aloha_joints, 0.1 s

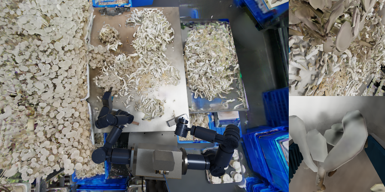R joints 35 92 148 95 128 -60 50, 282 -139 33, 0 -1 -100, -45 89 -1, 54. L joints 6 113 65 111 -138 129 -50, 454 389 162, 76 -1 -65, 65 -2 76, 92. Camera 290 123 1242, 15 1 -99, 8 -100 1
[0.103, 1.977, 1.139, 1.932, -2.409, 2.248, -0.867, 1.00, 0.615, 1.613, 2.582, 1.663, 2.231, -1.050, 0.872, 0.59]

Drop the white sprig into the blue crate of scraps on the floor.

[0.099, 1.970, 1.135, 1.935, -2.410, 2.253, -0.859, 1.00, 0.678, 1.517, 2.623, 1.695, 2.260, -1.132, 0.834, 0.56]
